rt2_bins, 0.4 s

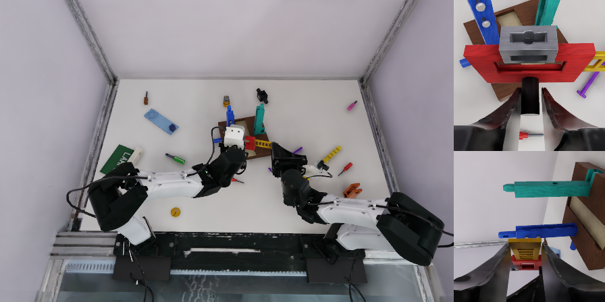R 280 -122 183, 99 -2 -12, -12 -8 -99, 32. L 295 0 148, 89 -28 -35, -26 -96 11, 18. Camera -185 27 990, 49 1 -87, 1 -100 -1

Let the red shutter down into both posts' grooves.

0 131 136 127 128 128 128 255 128 128 128 129 128 128 255
